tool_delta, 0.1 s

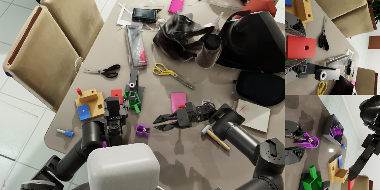R 77 1087 352, -90 42 -9, -10 -1 99, 14. L -104 1012 457, -6 50 86, 100 0 7, 52. Camera 1164, 1 91 42, 100 -1 0

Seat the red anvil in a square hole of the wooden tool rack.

R500500500500500500499 L501496497501500499459
